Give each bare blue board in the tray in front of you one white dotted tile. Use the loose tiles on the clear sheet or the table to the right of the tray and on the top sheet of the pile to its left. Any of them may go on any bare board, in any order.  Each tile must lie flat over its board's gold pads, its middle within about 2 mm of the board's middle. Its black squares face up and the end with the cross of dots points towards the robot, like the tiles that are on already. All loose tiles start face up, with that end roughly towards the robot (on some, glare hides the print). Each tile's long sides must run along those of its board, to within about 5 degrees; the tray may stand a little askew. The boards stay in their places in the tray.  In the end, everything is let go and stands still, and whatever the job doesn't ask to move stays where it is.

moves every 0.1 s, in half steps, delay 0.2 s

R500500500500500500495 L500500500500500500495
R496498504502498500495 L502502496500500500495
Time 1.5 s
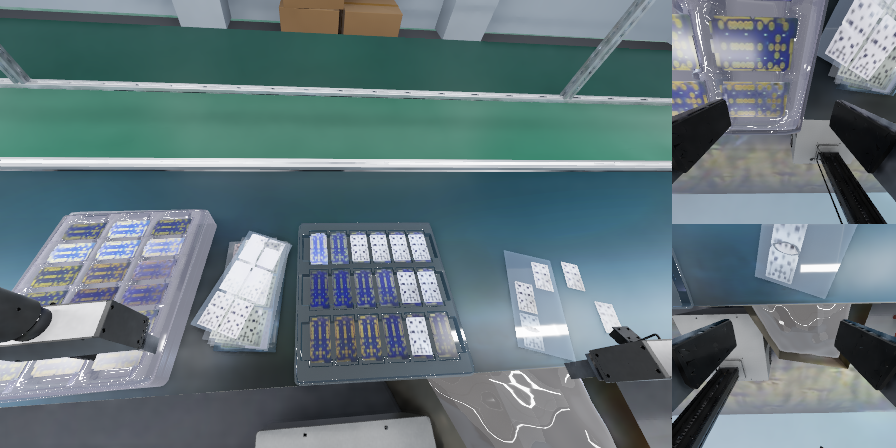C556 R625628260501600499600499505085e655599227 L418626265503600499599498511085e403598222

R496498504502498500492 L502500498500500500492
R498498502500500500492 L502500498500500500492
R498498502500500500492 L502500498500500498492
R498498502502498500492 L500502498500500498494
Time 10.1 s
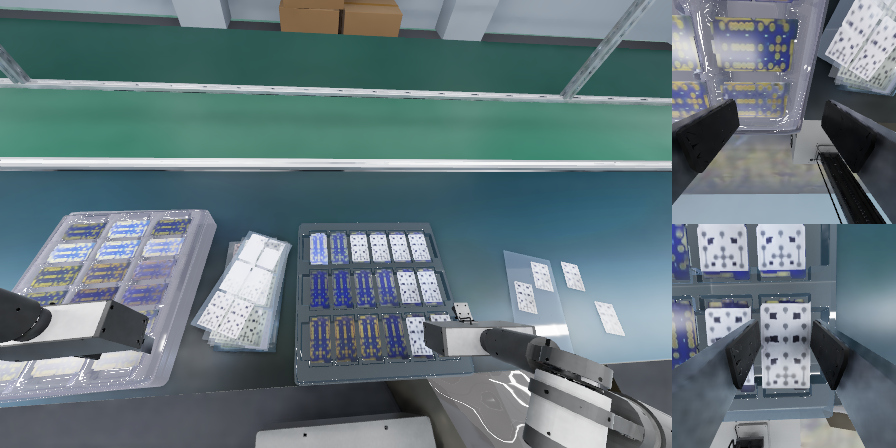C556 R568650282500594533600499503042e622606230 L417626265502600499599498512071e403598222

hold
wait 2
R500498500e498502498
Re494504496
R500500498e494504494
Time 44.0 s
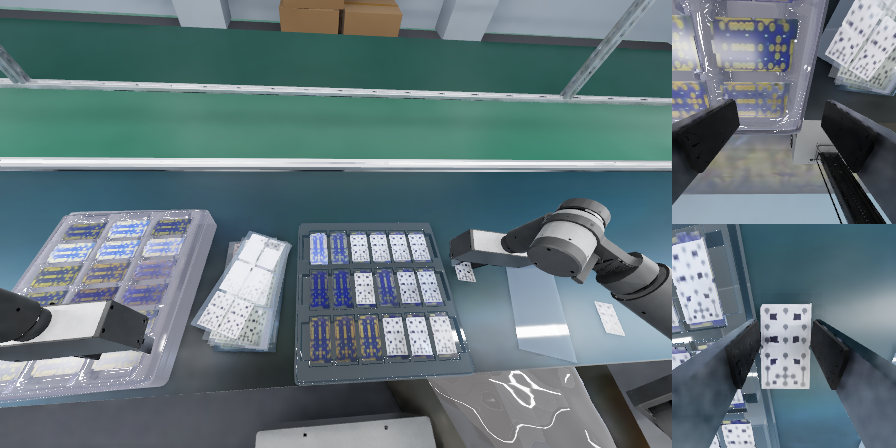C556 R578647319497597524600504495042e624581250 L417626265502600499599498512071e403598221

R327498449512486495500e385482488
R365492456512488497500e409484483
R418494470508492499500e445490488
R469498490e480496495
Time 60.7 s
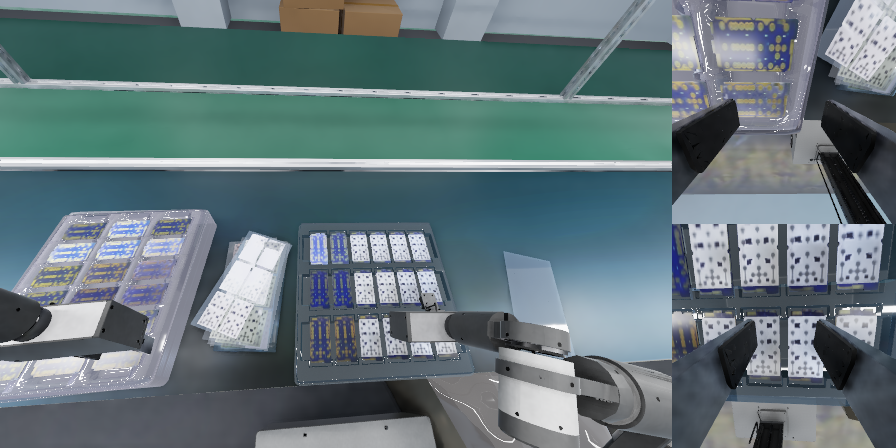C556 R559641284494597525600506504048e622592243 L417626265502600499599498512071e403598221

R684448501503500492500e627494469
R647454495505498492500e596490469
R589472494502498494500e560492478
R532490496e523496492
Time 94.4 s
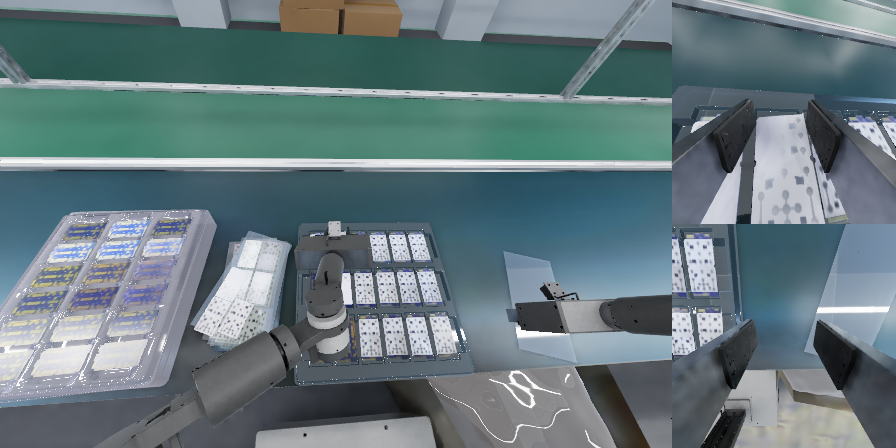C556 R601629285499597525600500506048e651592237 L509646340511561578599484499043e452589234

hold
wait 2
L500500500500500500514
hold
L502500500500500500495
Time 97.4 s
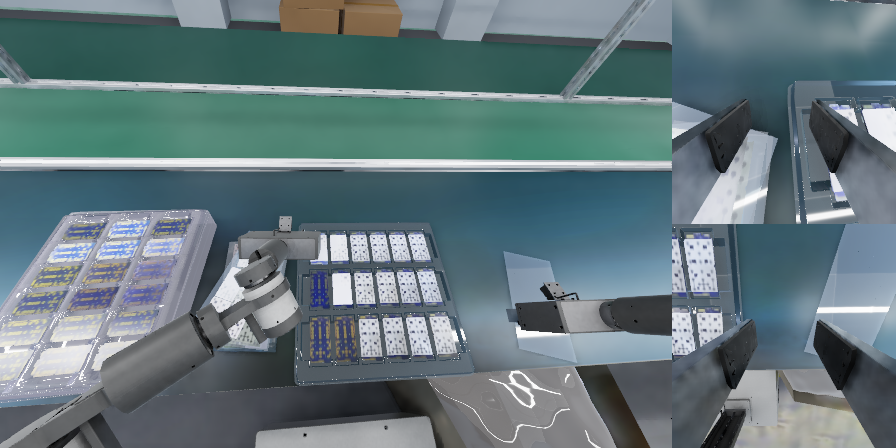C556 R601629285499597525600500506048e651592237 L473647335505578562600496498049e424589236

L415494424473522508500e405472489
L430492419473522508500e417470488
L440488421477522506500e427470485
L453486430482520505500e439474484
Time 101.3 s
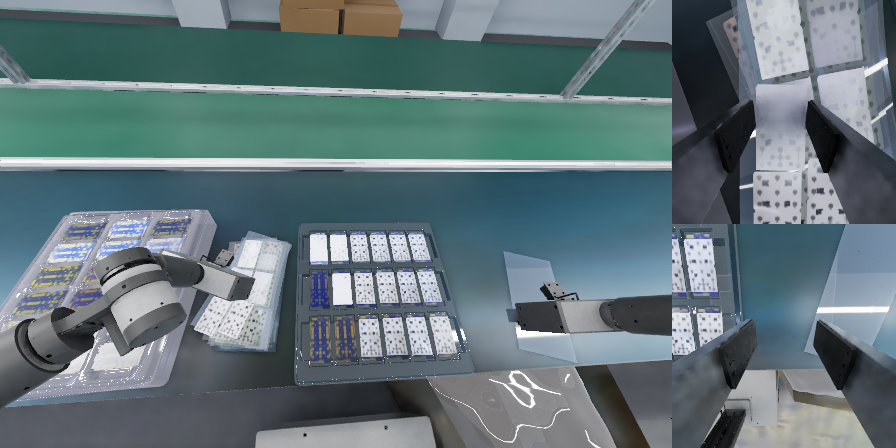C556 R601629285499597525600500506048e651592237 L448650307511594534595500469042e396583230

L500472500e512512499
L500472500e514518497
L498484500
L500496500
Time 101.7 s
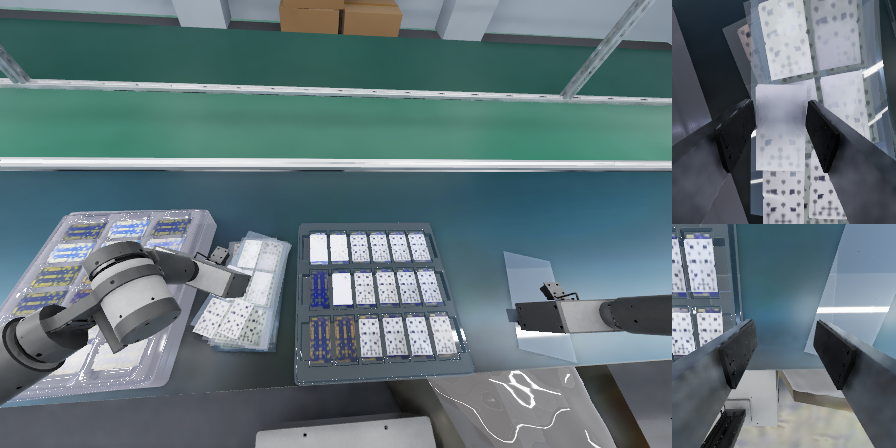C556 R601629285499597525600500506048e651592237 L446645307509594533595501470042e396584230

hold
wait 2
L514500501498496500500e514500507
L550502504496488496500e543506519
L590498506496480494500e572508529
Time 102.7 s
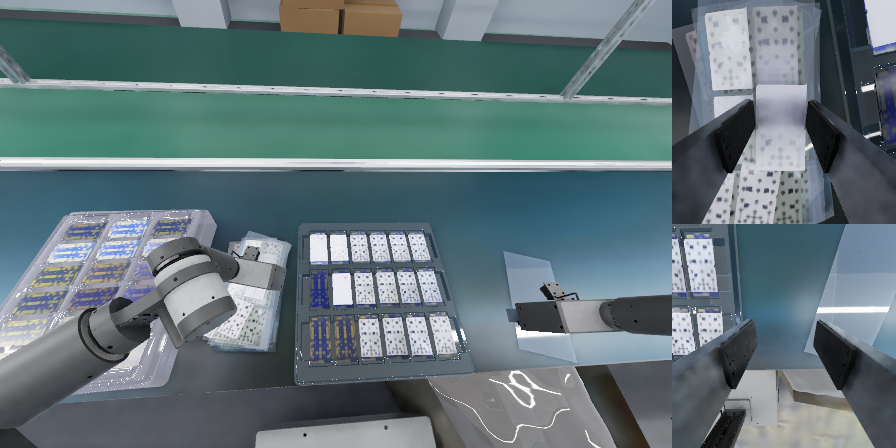C556 R601629285499597525600500506048e651592237 L468645307509595532599495487043e412586236

L504500500
hold
hold
hold
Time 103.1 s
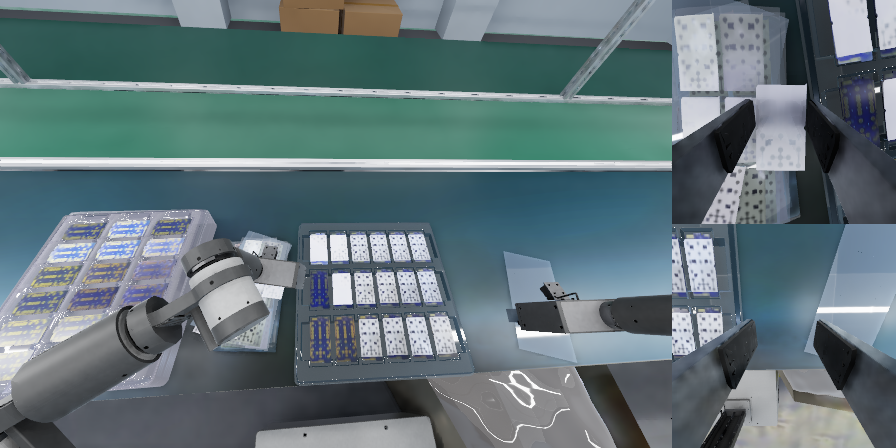C556 R601629285499597525600500506048e651592237 L473644307509594532599495488043e420586238

L516504499500496498500e514500503
L554512498500488498500e548504505
L593516495500482498500e584504506
L617512490502480496500e600502503
L607506490504482496500e590498499
L575500491504490496500e560498496
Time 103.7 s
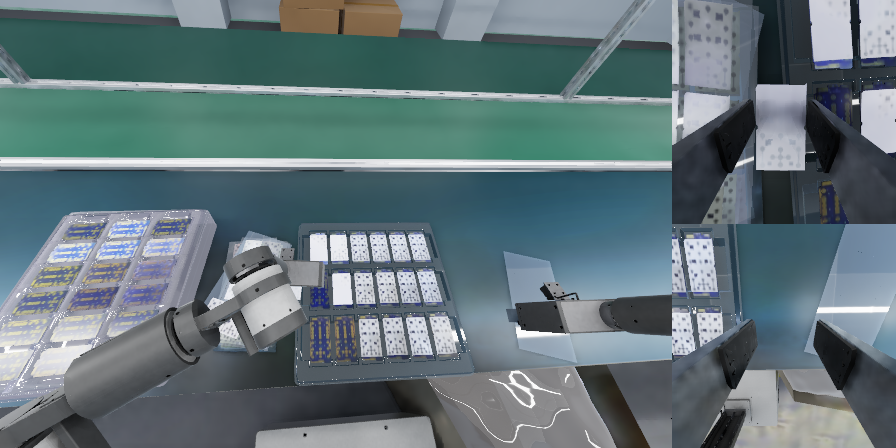C556 R601629285499597525600500506048e651592237 L491646307505594535600493503043e432586238

L530496496e522500498
L504500498
hold
hold
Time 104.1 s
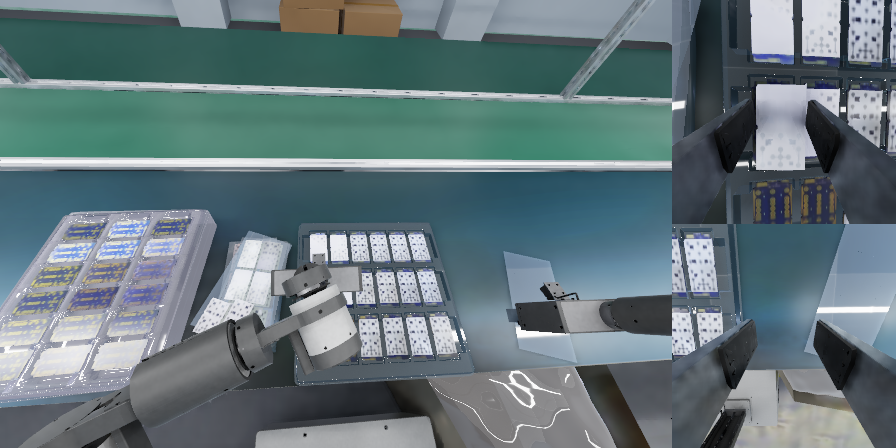C556 R601629285499597525600500506048e651592237 L499646306506593537599491505043e441586238

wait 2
L498506502e500502500
L494520502e494506498
L492522501e492508495
L496510500e496504498
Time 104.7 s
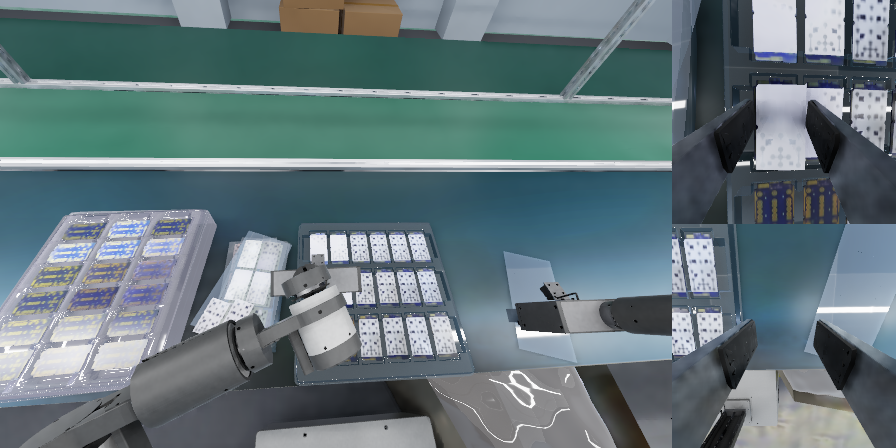C556 R601629285499597525600500506048e651592237 L498648306506593536599491506043e440586238

hold
hold
hold
hold
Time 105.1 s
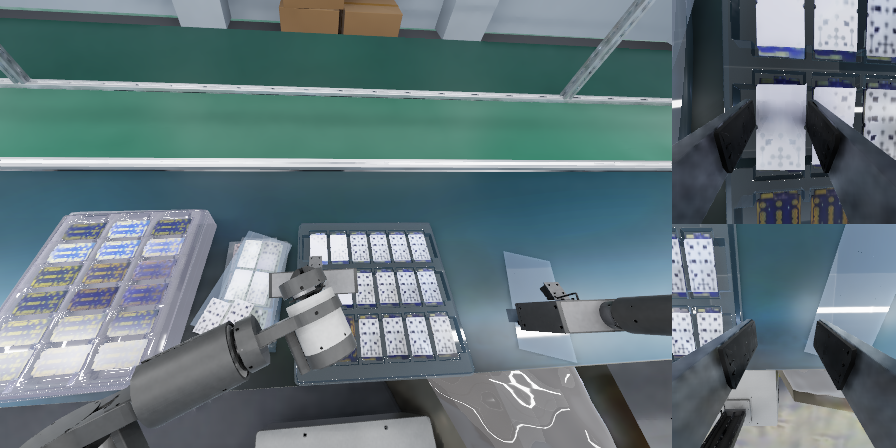C556 R601629285499597525600500506048e651592237 L498649306506593536599492506043e440587238

L500500500500500500514
L500502500500500500505
L500500500500500500495
hold
hold
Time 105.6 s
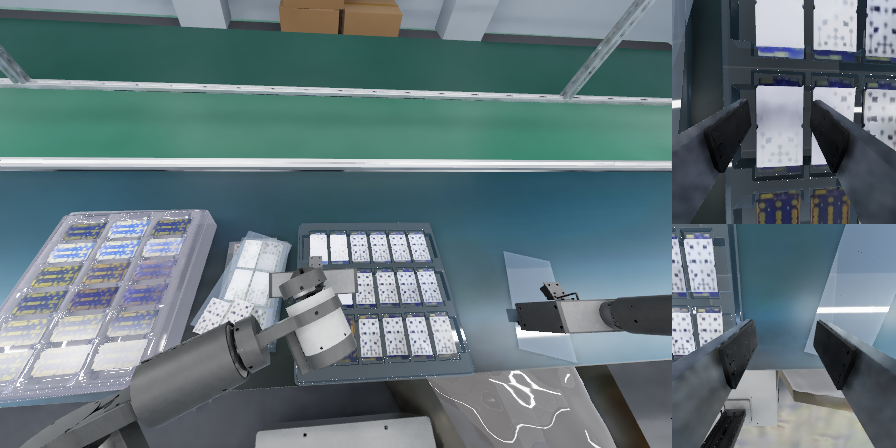C556 R601629285499597525600500506048e651592237 L498649306506593536599491506048e440587238

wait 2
L500490500
L500480500
L498476500500500500505
L500474500500500500505e515508493
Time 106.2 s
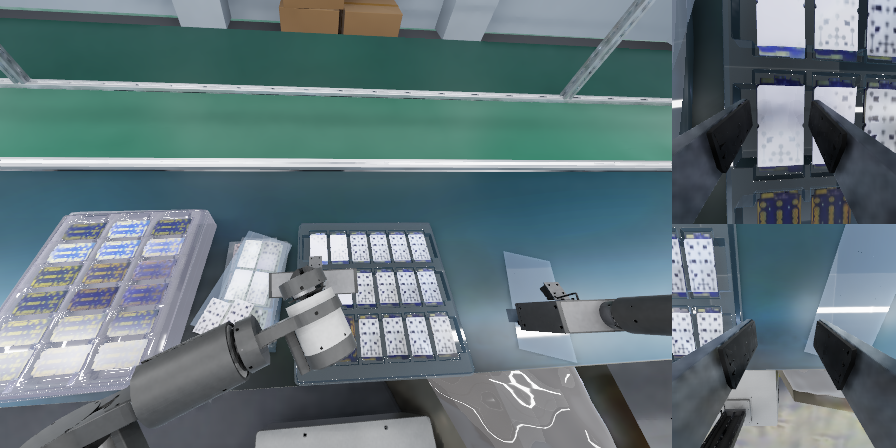C556 R601629285499597525600500506048e651592237 L497648306505593536600492506048e440587237

L500482500e517514489
L500494500
hold
hold
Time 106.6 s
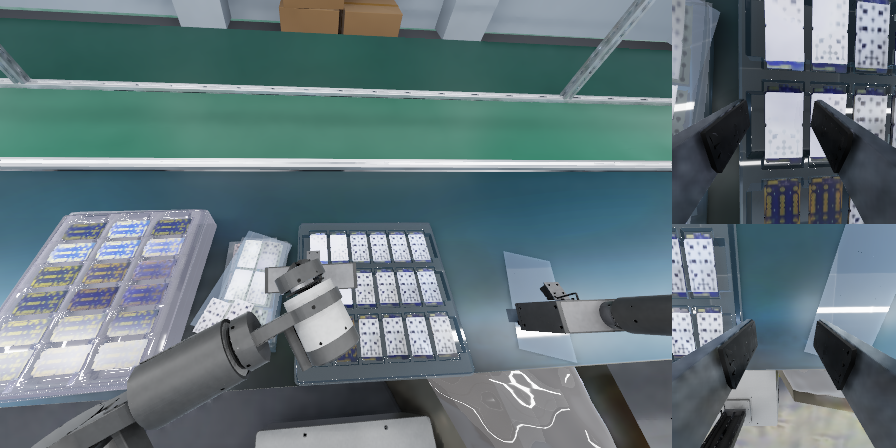C556 R601629285499597525600500506048e651592237 L496644306505593537600492506053e441588237

hold
L492502499500502500500e490504499
L466508496498510500500e464514495
L433514489496518502500e432522491
L407516481498524504500e409526483
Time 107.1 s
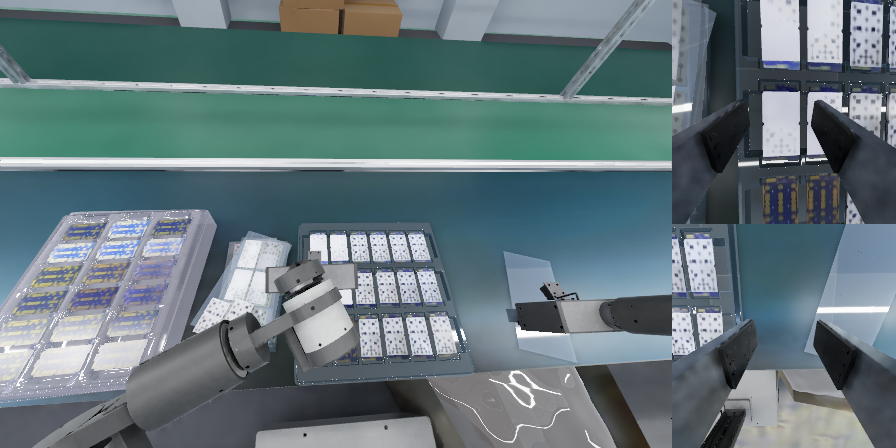C556 R601629285499597525600500506048e651592237 L495644306507593536600492502053e436589236

L392510474500530504500e392524474
L382504467500534506500e384518468
L386494462501534508500e390508464
L401488461501530508500e404500463
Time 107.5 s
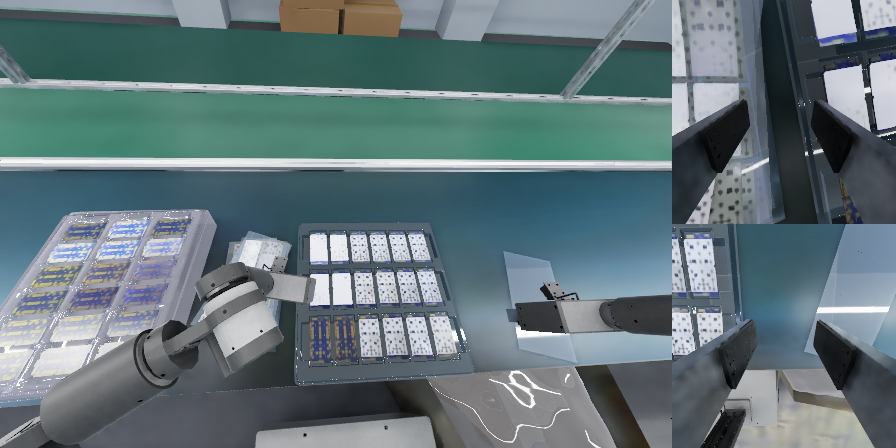C556 R601629285499597525600500506048e651592237 L473646301512594533598496479053e417593232

L424486466503526508500e426496469
L455492479502516506500e455496481
L487498491e484498493
L496500498
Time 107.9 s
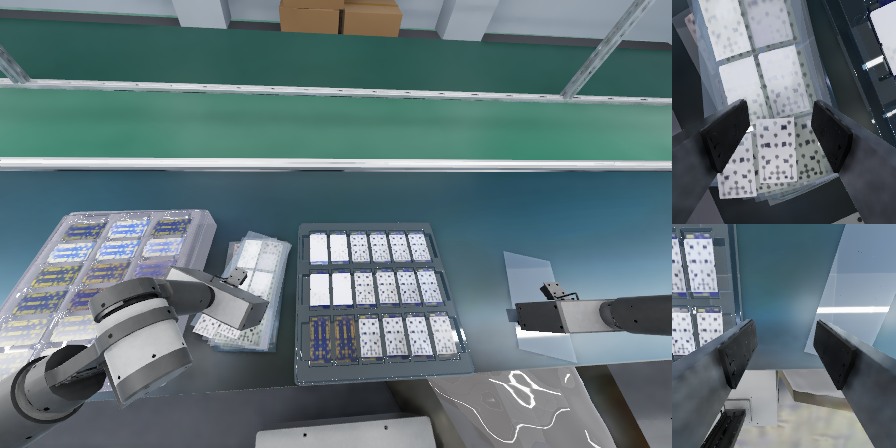C556 R601629285499597525600500506048e651592237 L456644294512594532592502461053e401594226

hold
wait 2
L500514500e498506494
L500540502e499512488
L500544502e497512488
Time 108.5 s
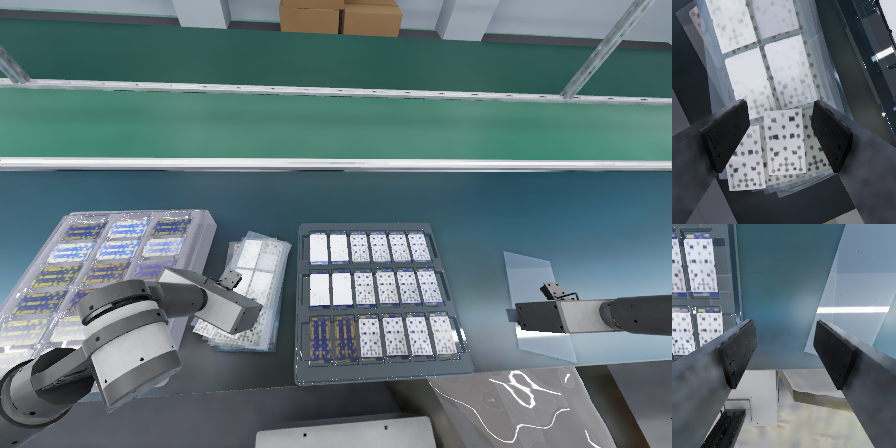C556 R601629285499597525600500506048e651592237 L456646294513594532592501460053e400594225

L498524500e498506494
L498504500
hold
hold
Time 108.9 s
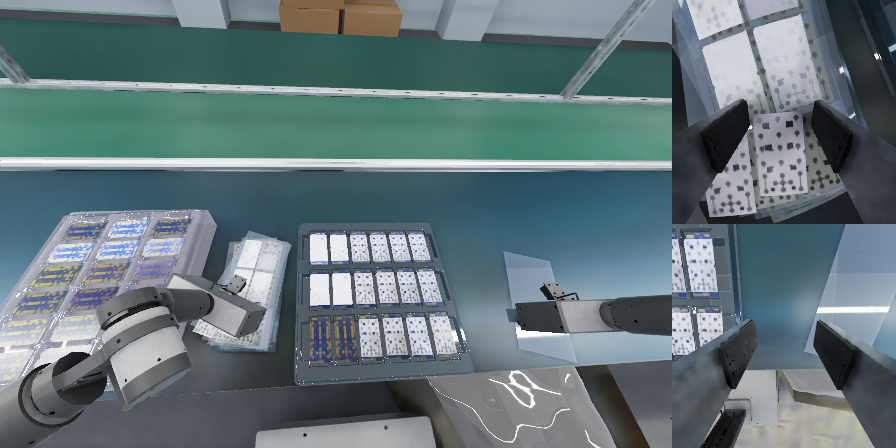C556 R601629285499597525600500506048e651592237 L457650294513594532592500460053e400596223

hold
L500502500
L500504500
L500502500500500500495
L500502500500500500495e506508496
L500502498500500500492e506508496
L500502500500500500492
L500502500500500500492
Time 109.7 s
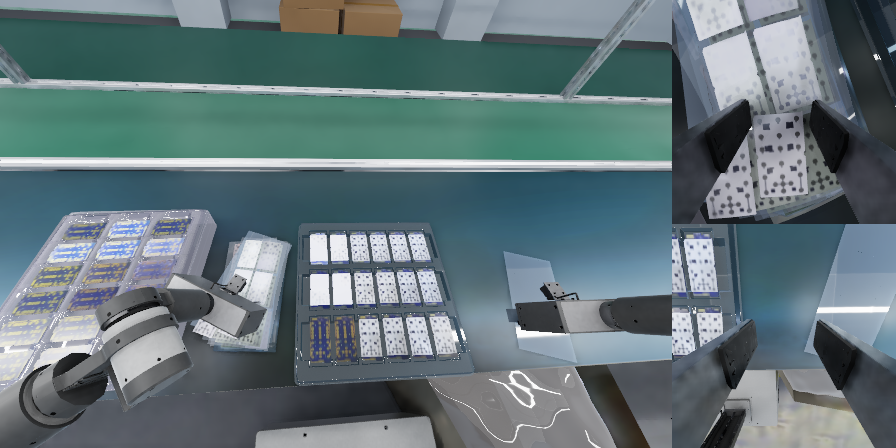C556 R601629285499597525600500506048e651592237 L457650294514594532592500460045e400596223

L500500500500500500492
L500502500500500500492
L500502498500500500495
L500500498500500500495
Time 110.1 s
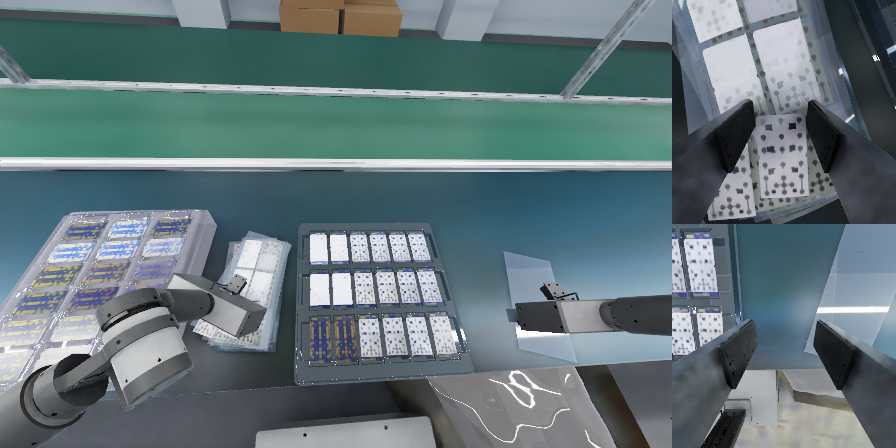C556 R601629285499597525600500506048e651592237 L457650294514594532592500460043e401596223

L500488500500500500506
L500478500
L500472500
L500472500
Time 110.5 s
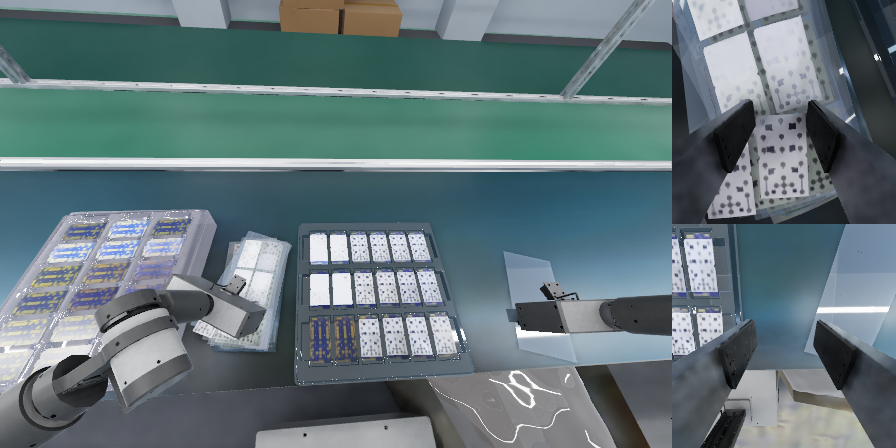C556 R601629285499597525600500506048e651592237 L456649293513594532592501460043e400596223

L500472502
L500476502e512500507
L500486502e512504503
hold
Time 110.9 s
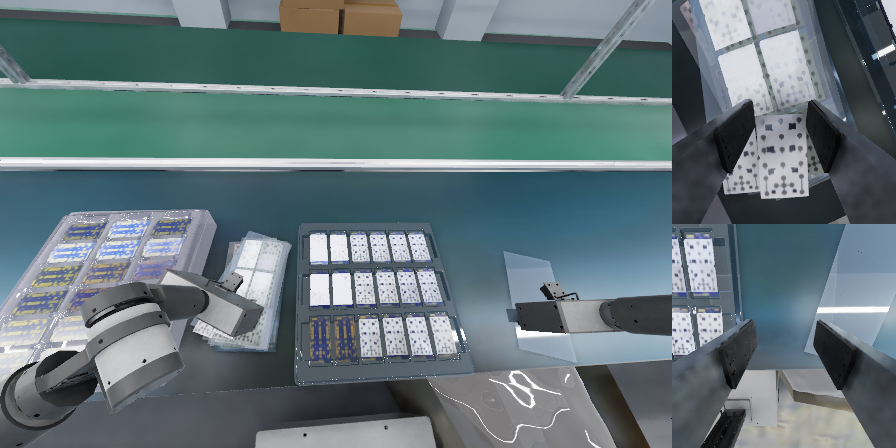C556 R601629285499597525600500506048e651592237 L455644293512594531592501460043e401595225

hold
hold
L512504497498496500500e514504505
L543514491496488502500e547514511
L577516486494480502500e583524514
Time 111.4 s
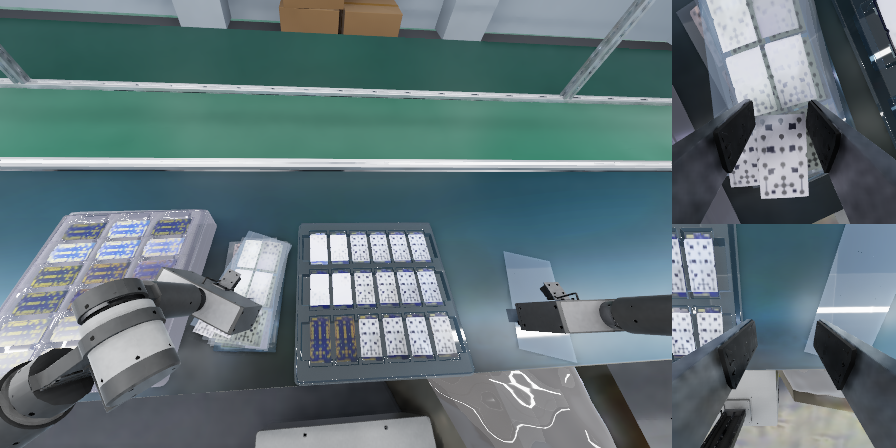C556 R601629285499597525600500506048e651592237 L458643293512594532593501463043e407596226

L596510481496476500500e601524513
L592500481498478500500e594516509
L561496486500486500500e564508505
L526496496e524504502
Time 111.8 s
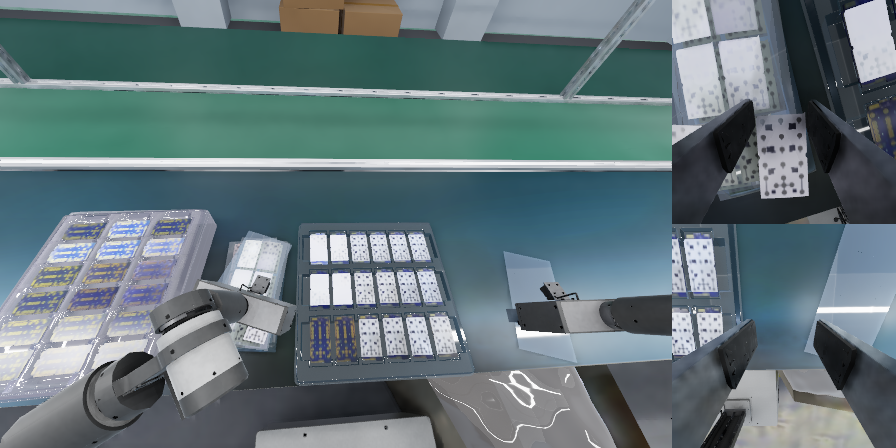C556 R601629285499597525600500506048e651592237 L474645290507595530597500478043e418599228

hold
hold
hold
hold
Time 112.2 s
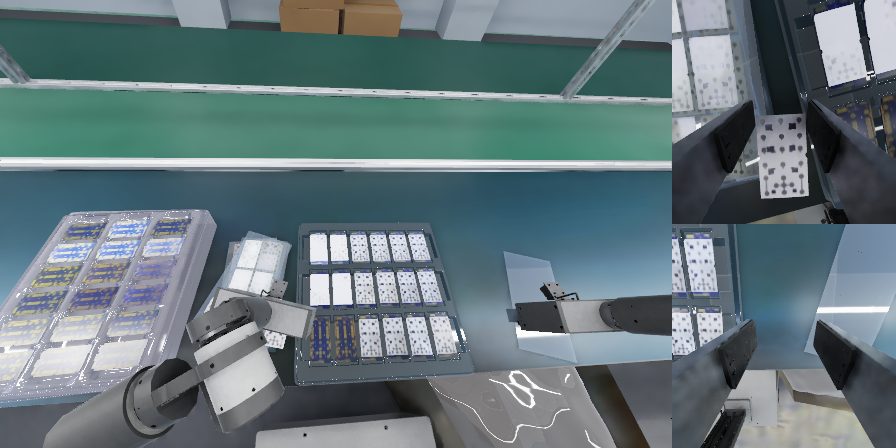C556 R601629285499597525600500506048e651592237 L479644289507595531598500479043e429600227

L527508494500492500500e528504498
L586518482502476500500e591512491
L630512473508466501500e634510480
L608498476508474501500e610502480
L551492488504492498500e549498489
L510498497
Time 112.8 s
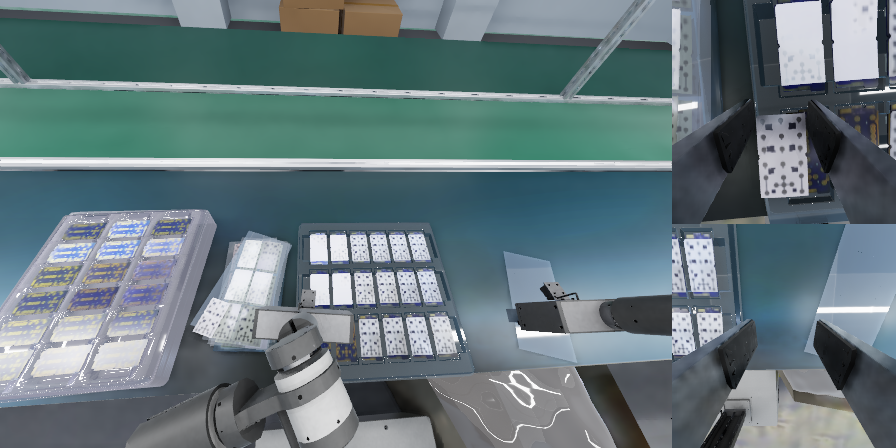C556 R601629285499597525600500506048e651592237 L499646284500594535600500499043e442601226

hold
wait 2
L498506502e498502498
L496520502e492506495
L496522502e492506495
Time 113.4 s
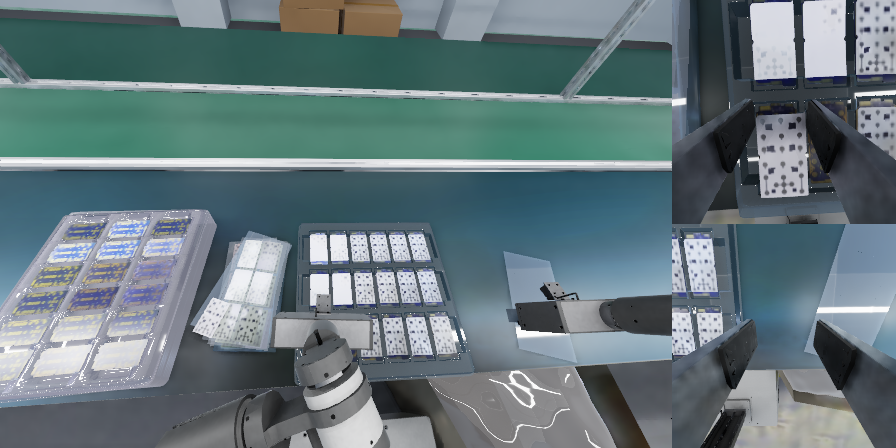C556 R601629285499597525600500506048e651592237 L500647284500593536600500500043e447602224

L498512500e496502498
hold
hold
hold
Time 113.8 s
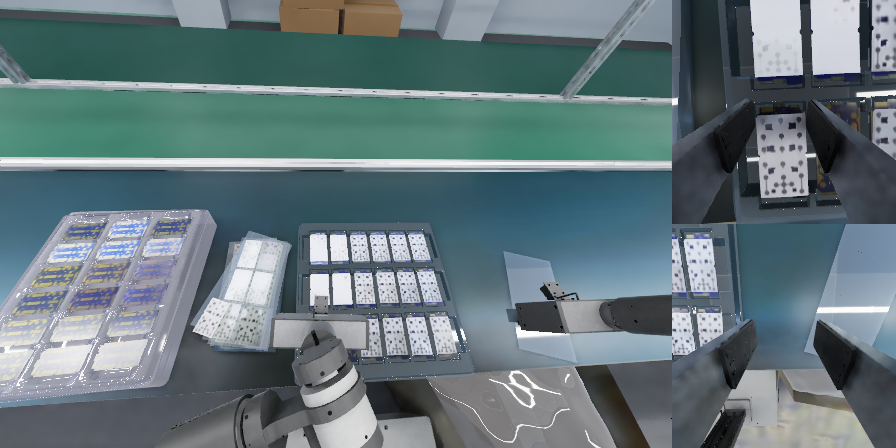C556 R601629285499597525600500506048e651592237 L499649285500593536600500500043e446602224

hold
L500500500500500500514
hold
L500500500500500500495
L500500500500500500492
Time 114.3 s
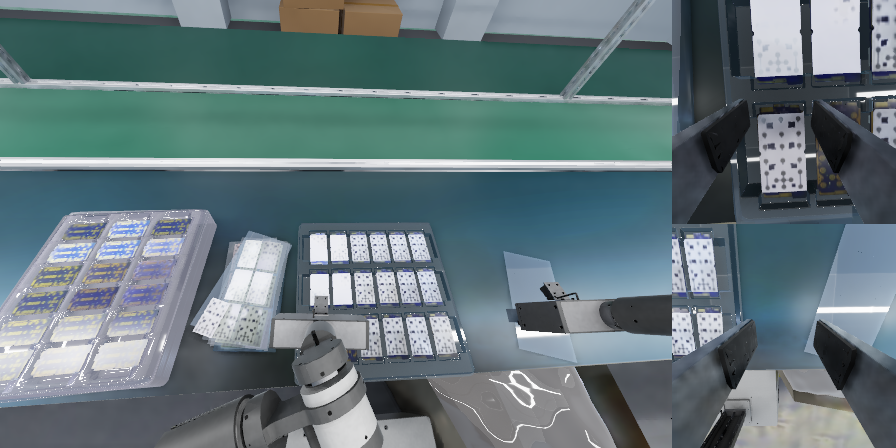C556 R601629285499597525600500506048e651592237 L499649285500593536600500500054e446602224

hold
hold
hold
hold
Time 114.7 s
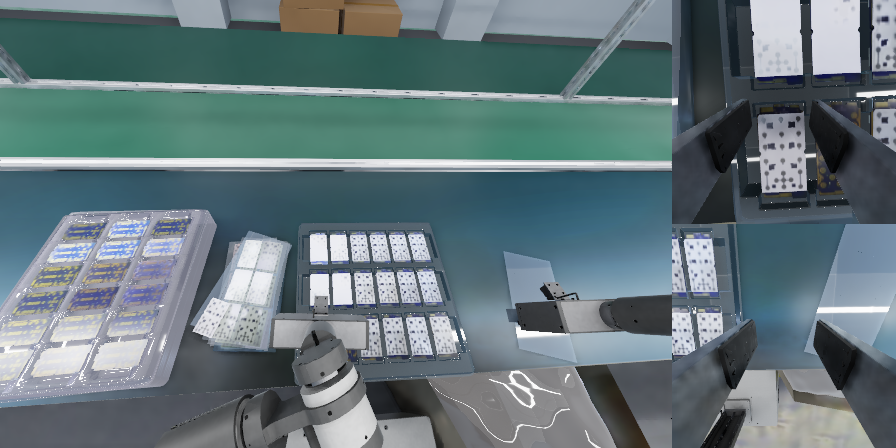C556 R601629285499597525600500506048e651592237 L499649285500593536600500500049e446602224

L500490500
L500480500
L500474502
L500472502
L500472500
L502480500
